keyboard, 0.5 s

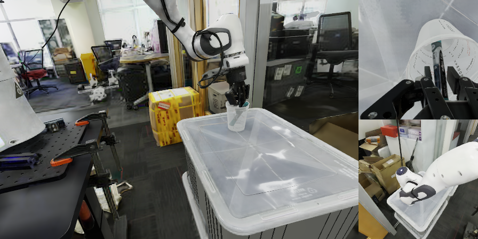R 219 296 697, 14 98 -15, 74 0 67, 29. Camera 386, -4 42 91, 100 9 0

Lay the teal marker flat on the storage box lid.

> r1 w1 x29
